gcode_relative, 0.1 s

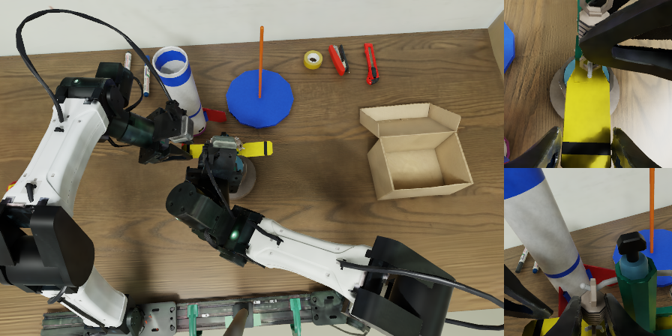R 329 40 218, 96 3 -27, -3 -97 -24, 14. L 341 99 186, -8 -70 -71, -100 6 5, 29. Camera 54 -25 835, 34 -2 -94, -7 -100 0

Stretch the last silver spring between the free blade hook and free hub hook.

T1 G91 G1 X0.0 Y0.5 Z0.4 A0.0 B0.0 C0.0 S0.0
T2 G91 G1 X0.0 Y0.0 Z0.0 A0.0 B0.0 C0.0 S18.6
